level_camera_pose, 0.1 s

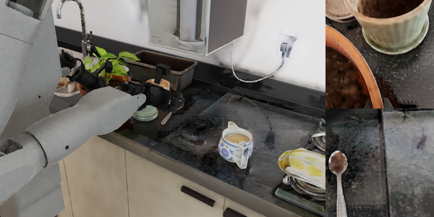R 28 509 1025, 57 40 72, 78 2 -62, 89. L -198 560 1150, 67 69 27, 19 19 -96, 9. Camera 660, 0 47 88, 100 0 0
R507627506557540572578502438089 L450640537567569527519519404009

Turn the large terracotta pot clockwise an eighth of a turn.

L450640537567569527519519404000
